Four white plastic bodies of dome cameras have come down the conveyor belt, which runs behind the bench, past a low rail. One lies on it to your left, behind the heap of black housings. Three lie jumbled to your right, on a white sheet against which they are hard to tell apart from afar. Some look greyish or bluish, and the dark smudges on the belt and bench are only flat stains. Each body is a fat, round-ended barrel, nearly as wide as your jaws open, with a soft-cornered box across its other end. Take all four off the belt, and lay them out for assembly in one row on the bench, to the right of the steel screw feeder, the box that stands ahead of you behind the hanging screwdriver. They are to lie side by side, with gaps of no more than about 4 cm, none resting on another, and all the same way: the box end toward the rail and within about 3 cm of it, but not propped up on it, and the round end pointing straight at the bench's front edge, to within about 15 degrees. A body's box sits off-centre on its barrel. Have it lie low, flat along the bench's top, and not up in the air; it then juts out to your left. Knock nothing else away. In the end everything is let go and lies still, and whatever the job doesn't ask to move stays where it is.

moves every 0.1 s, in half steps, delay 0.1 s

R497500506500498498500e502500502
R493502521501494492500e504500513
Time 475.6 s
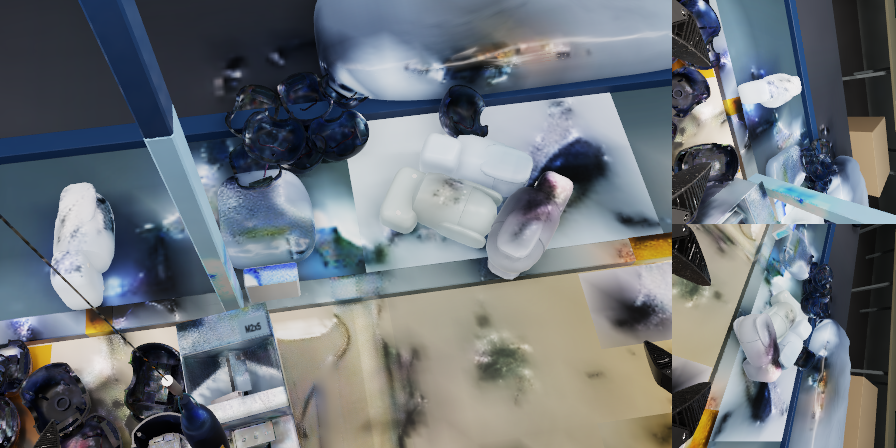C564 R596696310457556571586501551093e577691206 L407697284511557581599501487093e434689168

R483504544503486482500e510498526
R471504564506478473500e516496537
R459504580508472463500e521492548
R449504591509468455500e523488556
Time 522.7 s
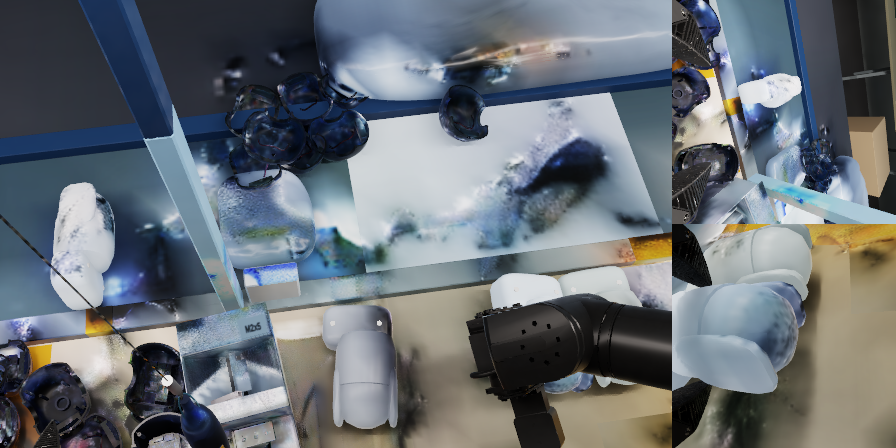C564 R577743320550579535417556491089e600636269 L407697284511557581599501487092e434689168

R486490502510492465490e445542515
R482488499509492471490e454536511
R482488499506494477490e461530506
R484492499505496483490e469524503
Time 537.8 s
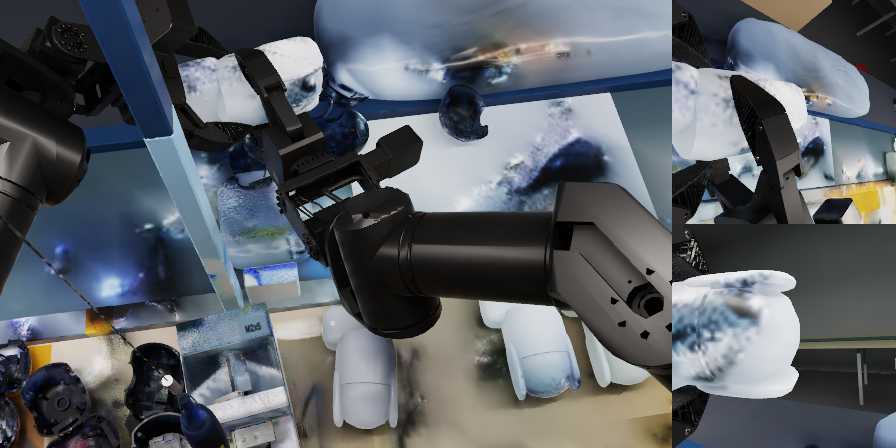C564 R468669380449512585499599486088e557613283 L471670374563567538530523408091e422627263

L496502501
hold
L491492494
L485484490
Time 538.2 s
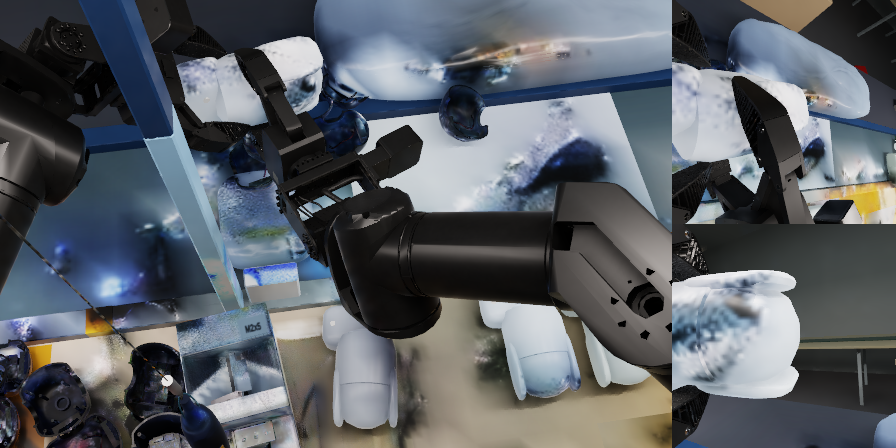C564 R468668380449512585499599486088e557613283 L471670374563567538531523408092e422627262

L480480489
L480478489
Re512516502 L482476489
Re514518502 L482476489
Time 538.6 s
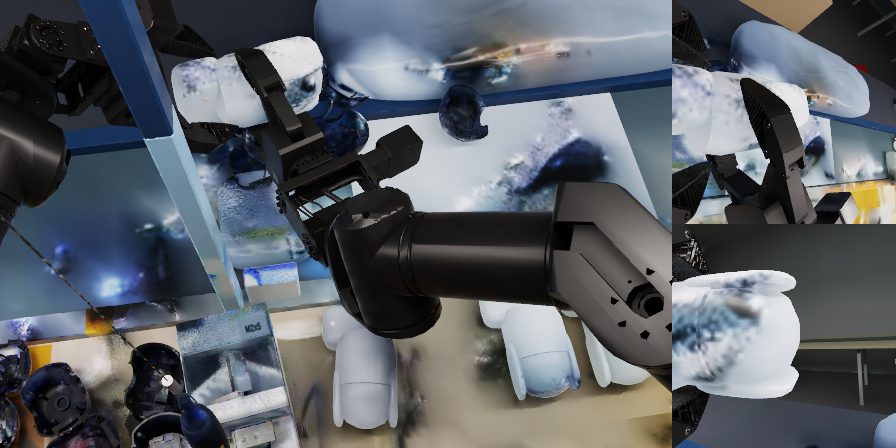C564 R468668380449511585499599486088e557613283 L467667372563568538531523408092e417626261

R500504498 L485482492
R498502498 L487484492
L487484492
L485482492
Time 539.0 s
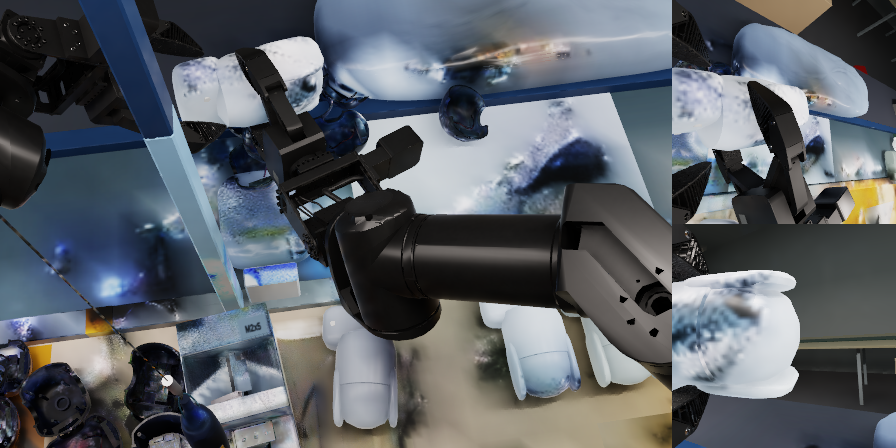C564 R469669380449512585499599486088e558615283 L464664370563568538531523408092e414625259

L487484492
Re512518500 L489486494
Re514520500 L491488494
L491488494
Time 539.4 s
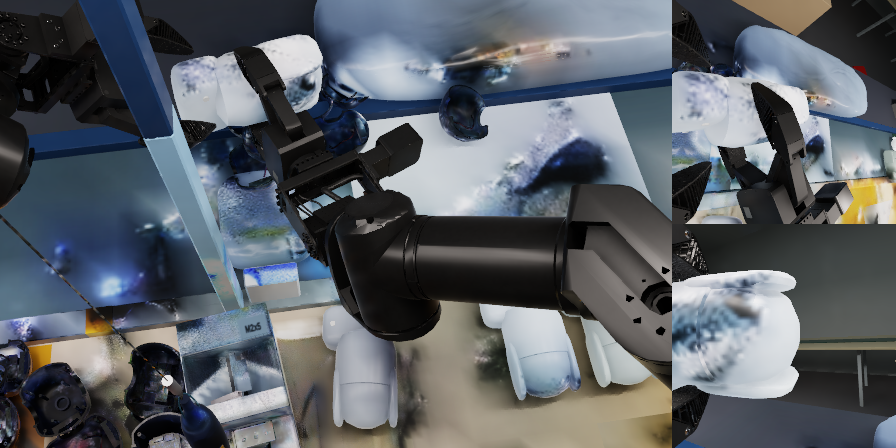C564 R469668380449511585499599486088e559616283 L462661369563568538531523408092e411624258

L491490494
L493490495
L493490495
L492490497
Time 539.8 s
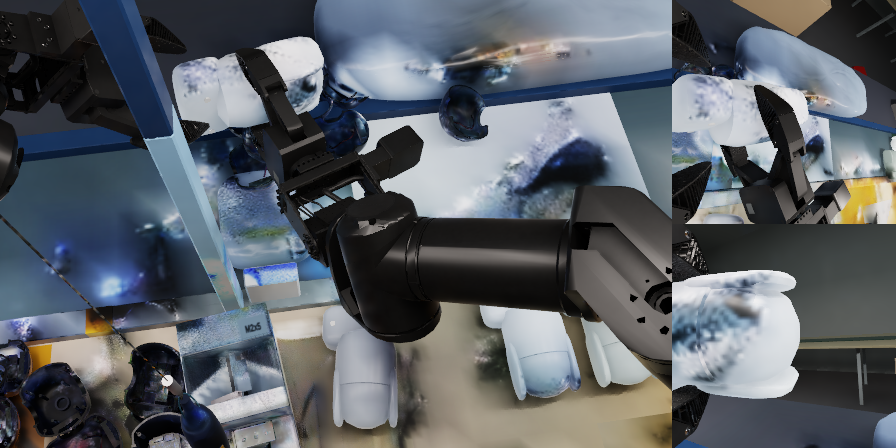C564 R469668380449512585499599486088e560617283 L460660368563568538531523408092e410624257

L492490497
Re510516500 L492492497
Re510518500 L493492495
L493490495
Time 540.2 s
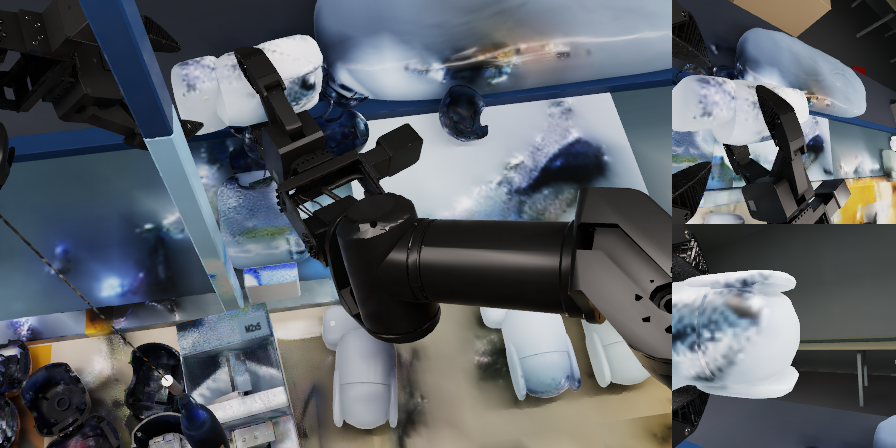C564 R469668380449511585499599486088e561618283 L459659367563568538531523408092e409623257

L495490495
L494490497
L492492497
L494492497
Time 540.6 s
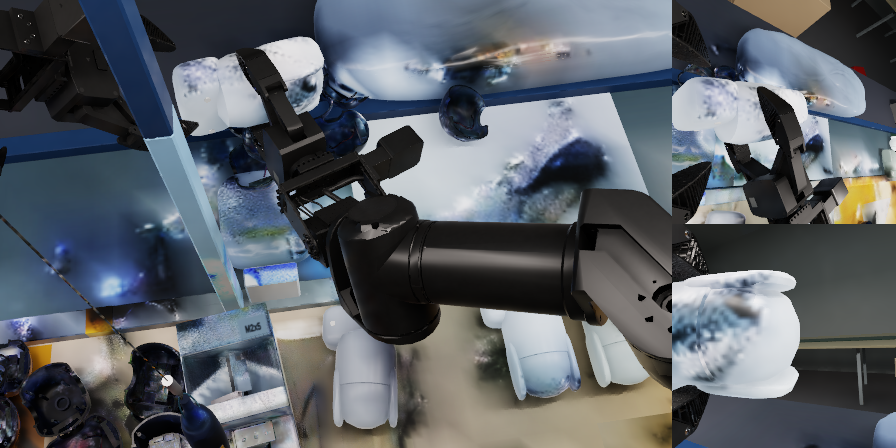C564 R469668380449512585499599486088e561619283 L458657366563568538531523408092e408623256

L496494497
hold
hold
hold
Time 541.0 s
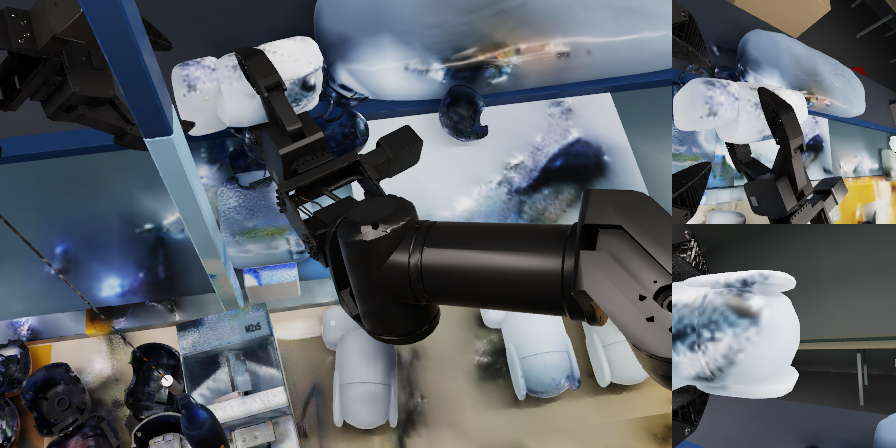C564 R469668380449511585499599486088e562619283 L457657366563568538531523408092e407623256

hold
R504504501498502500490e500502500
R514514500493506505490e506506499
R528530501486510512490e512514500
R544548501479516517490e518520499
R559562499474522520490e525528498
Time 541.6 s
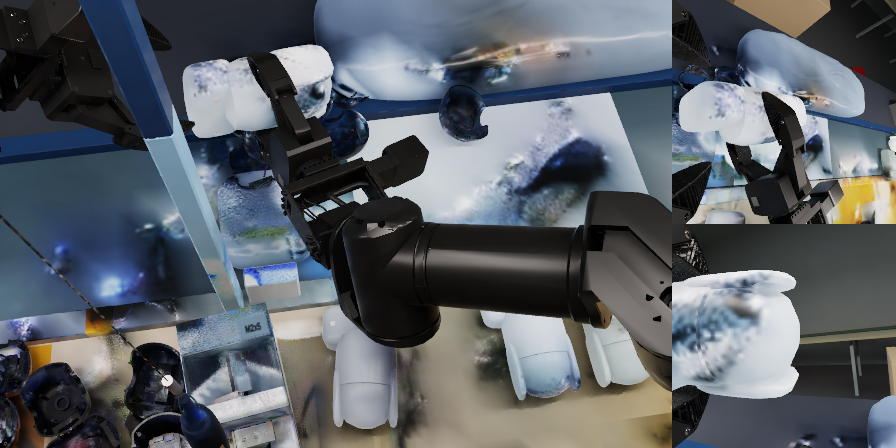C564 R473673381453515587493598479088e563621283 L457656366563568538531523408092e407623256

R568576493470526525490e531534495
R579590487463530528490e535538494
R587600478459534530490e540540490
R591606466457538529490e543542487
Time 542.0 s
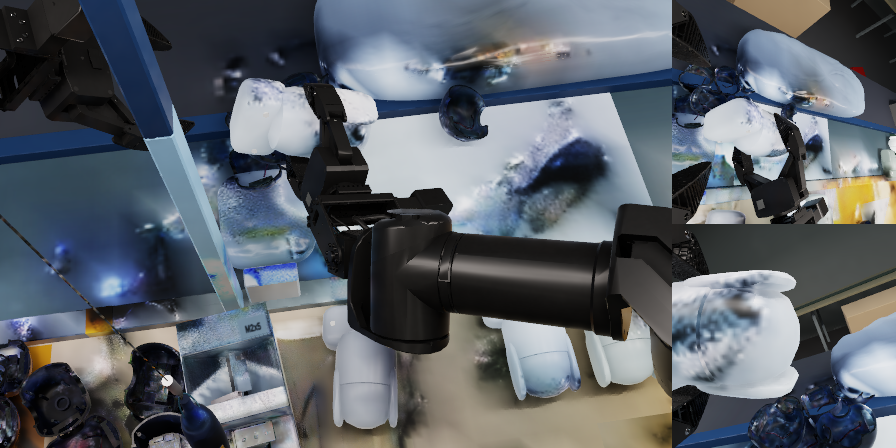C564 R488689379467529590470587461088e570628282 L457656366563568538531523408092e407623256

R595612453455540529490e545544483
R597614441452542531490e550544480
R595612428453544529490e551544476
R590608417453546527490e551542472
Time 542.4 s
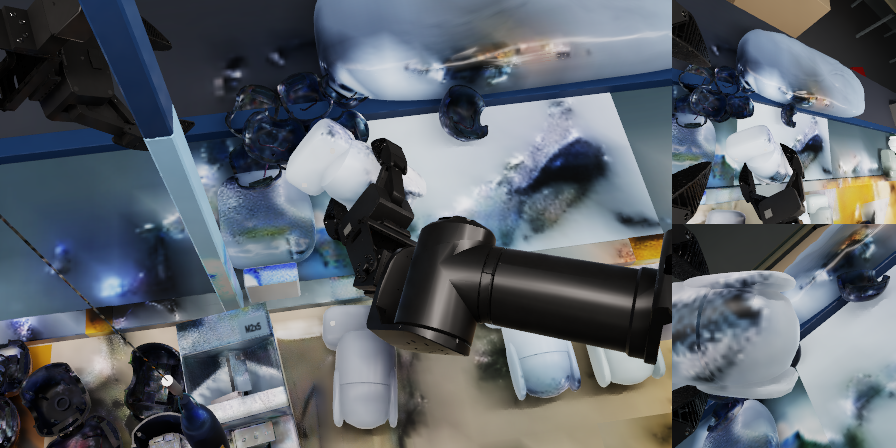C564 R508711369485553583440563450088e579636278 L457656366563568538531523408092e407623256

R582600406451544526490e550540470
R579590399451544525490e552536468
R574576396454542521490e550532466
R562564395456538519490e548528465
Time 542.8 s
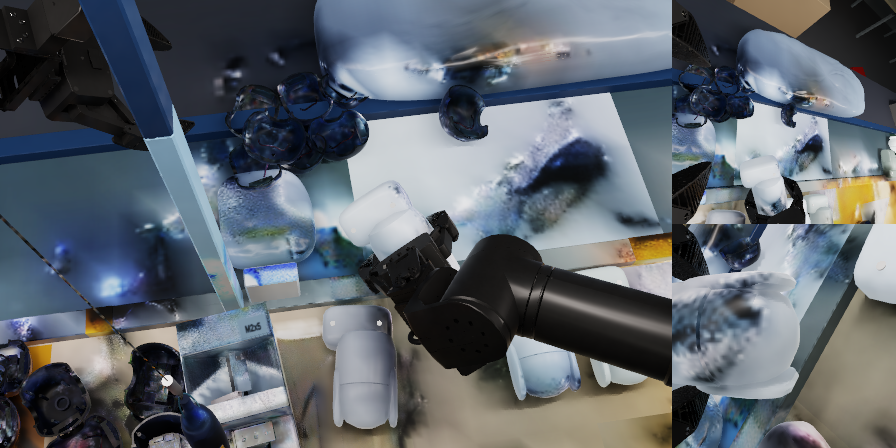C564 R525731349497577563416533456088e590643272 L457656366563568538531523408092e407623256

R553552397458536520490e546524465
R546540404461532516490e542518466
R538530413465528515490e535516469
R529520422469524513490e533512471
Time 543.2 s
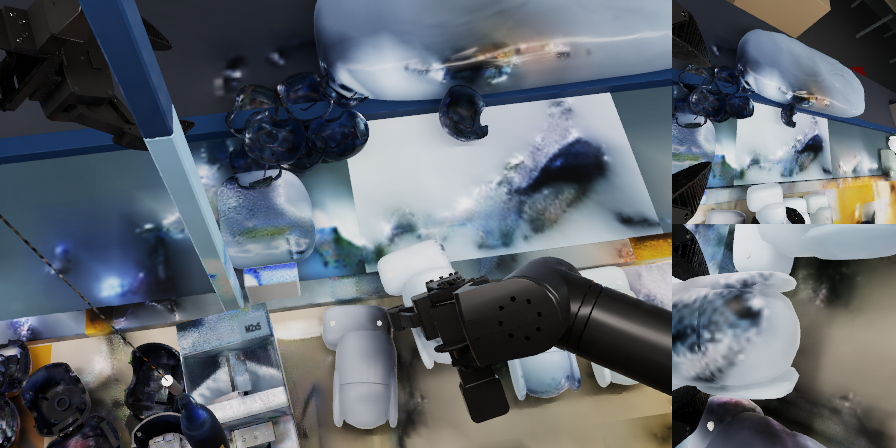C564 R535741329500592539405511472088e598647265 L457656366563568538531523408092e407623256

R525512433474522510490e529508474
R519508446479516507490e521506481
R512504461485512506490e515504484
R506502477491506505490e510502489
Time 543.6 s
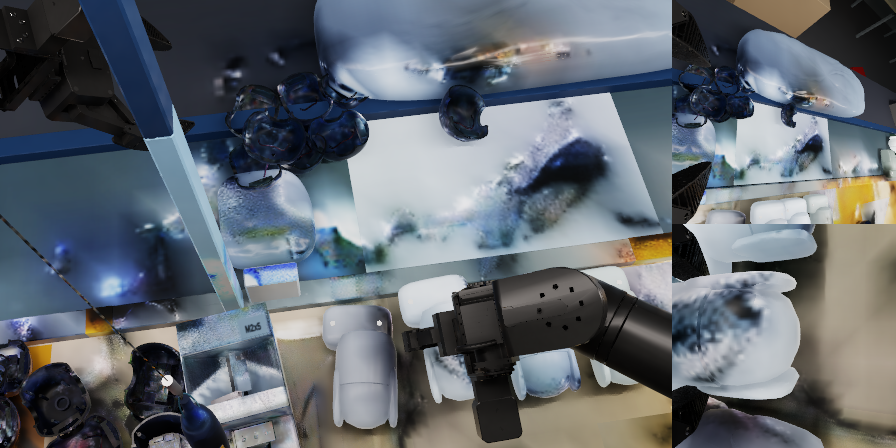C564 R540743317498597523401501484088e603649261 L457656366563568538531523408092e407623256

R502500490e505502495
R499500496
R497500495
R497500495
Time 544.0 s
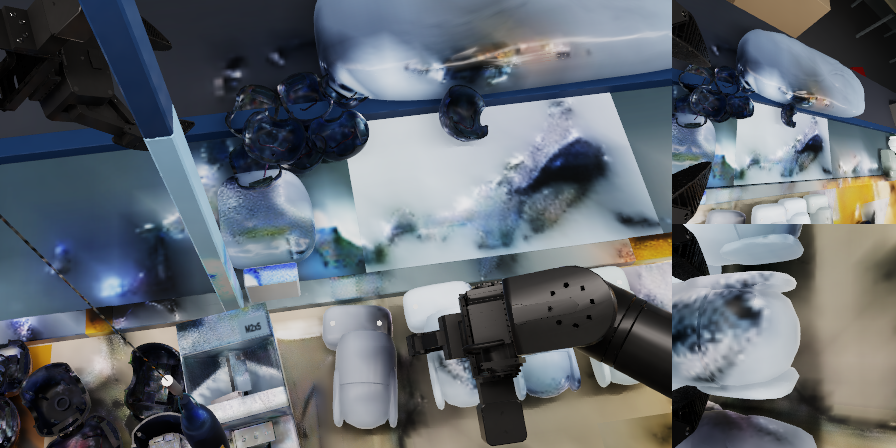C564 R541743315497598520401500486088e605649260 L457656366563568538531523408092e407623256

hold
hold
hold
R500512502500500500506
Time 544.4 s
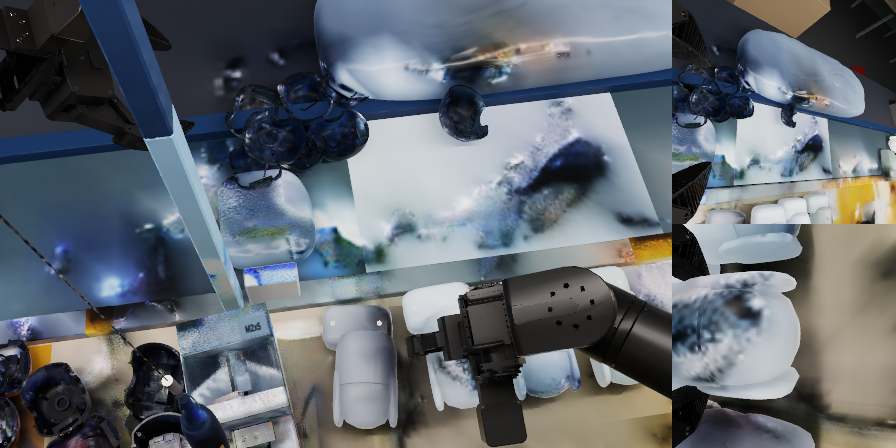C564 R541743314497598520401499486088e605649260 L457656366563568538531523408092e407623256

R499524504
R499532504
R500534500
R500534500
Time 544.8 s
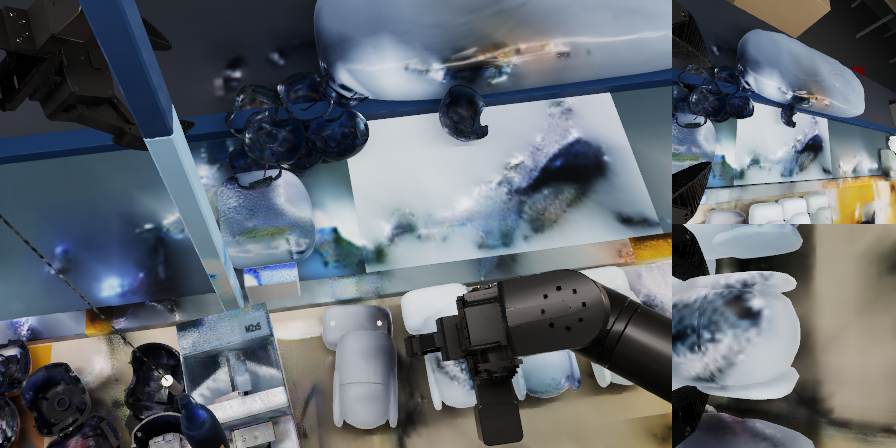C564 R540747315496598520401499486088e603651260 L457656366563568538531523408092e407623256

R500522500
R500510500500498498514
hold
hold
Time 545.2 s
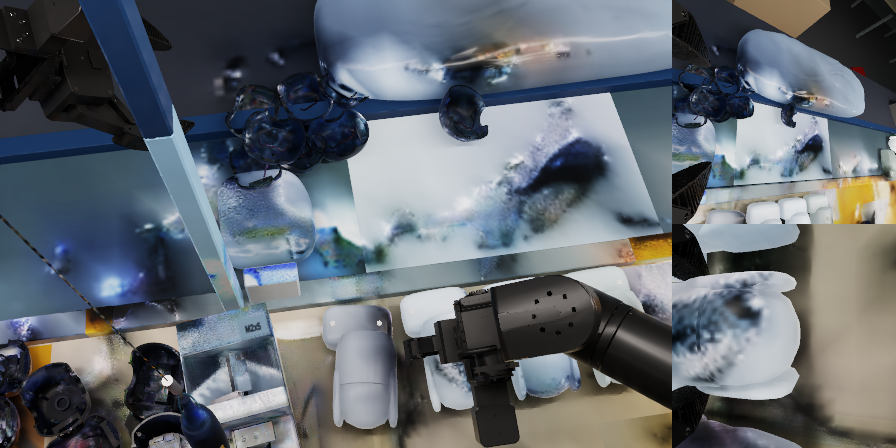C564 R541751315497598520401500486089e602652260 L457656366563568538531523408092e407623256

hold
hold
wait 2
R499480496
R499462492
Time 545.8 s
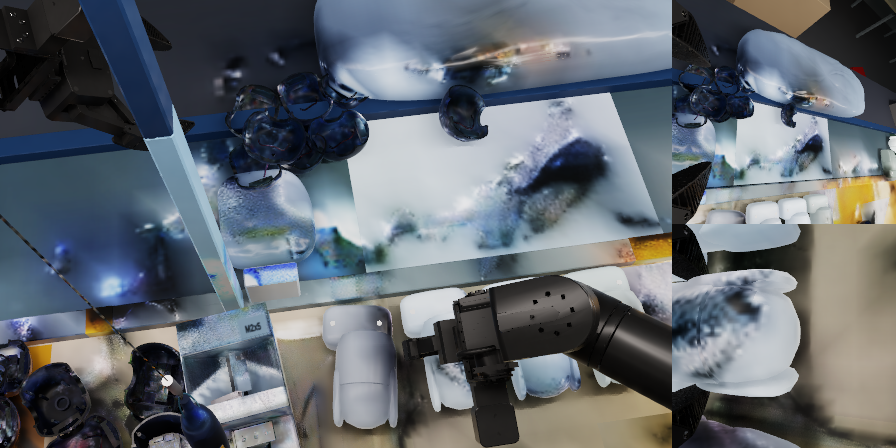C564 R541750315497598520401500485092e602652260 L457656366563568538531523408092e407623256

R502432488
R502412486
R500400490
R499400494
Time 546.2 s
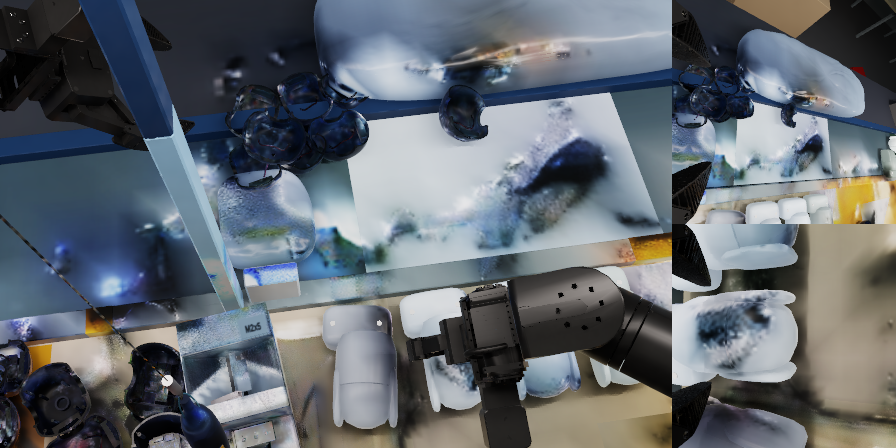C564 R541737312497598520401500485092e607647259 L457656366563568538531523408092e407623256

R500400500
R499402504
R499440506
R501476506
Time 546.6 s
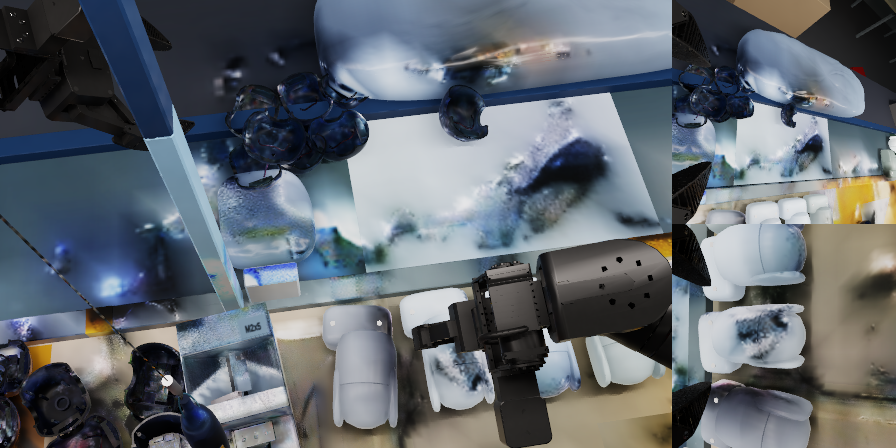C564 R541719311497598520401500485092e610641259 L457656366563568538531523408092e407623256

R502498498
hold
hold
hold
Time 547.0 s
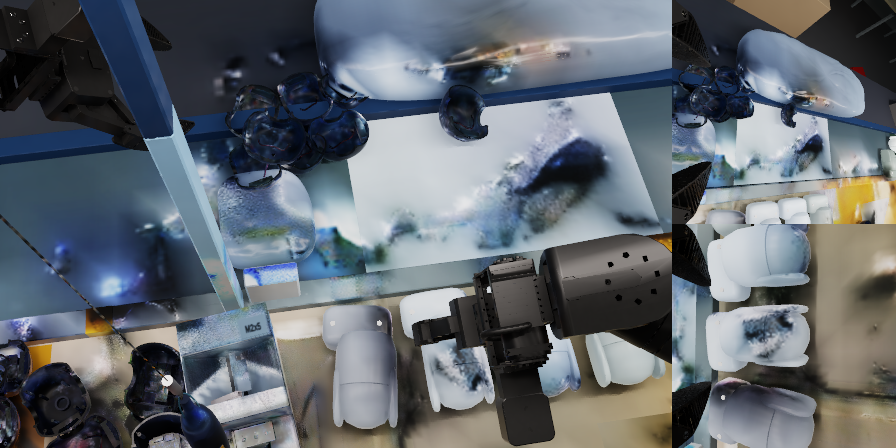C564 R540717312497598520401500485092e610640259 L457656366563568538531523408092e407623256

hold
hold
hold
hold
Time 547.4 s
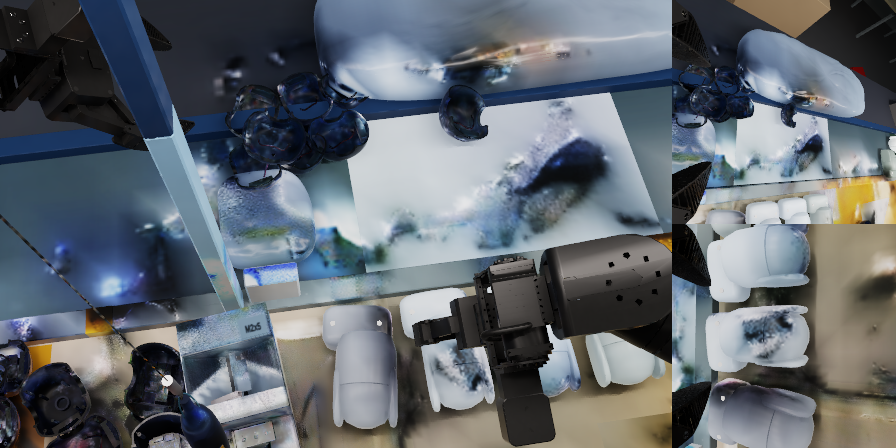C564 R541717312497598520401500485092e611640259 L457656366563568538531523408092e407623256

hold
hold
hold
hold
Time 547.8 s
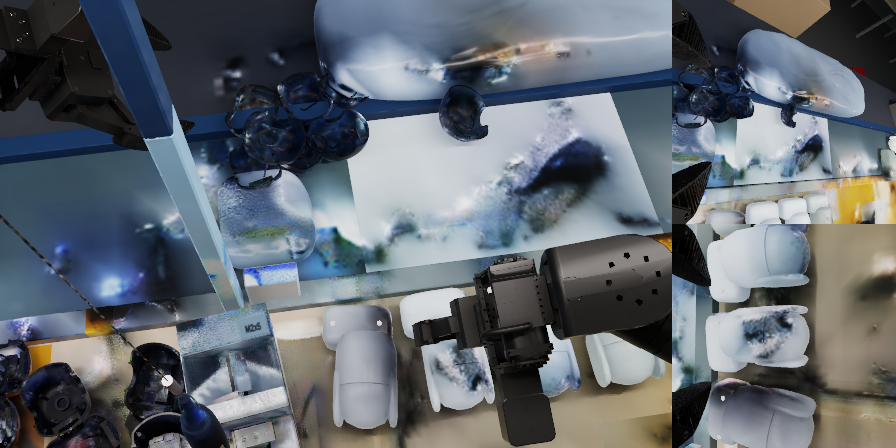C564 R541717312497598520401500485092e611640259 L457656366563568538531523408092e407623256

done
